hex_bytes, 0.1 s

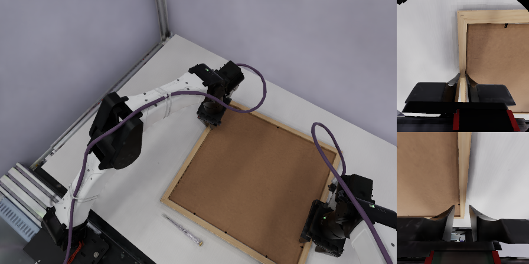R 295 718 45, 4 100 4, 87 -2 -50, 39. L 42 729 401, 13 96 23, 87 0 -50, 15. Camera 756, 0 89 45, 100 0 0

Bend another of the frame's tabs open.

7DA80380B80A7FE8018A6800800800800800800FFF
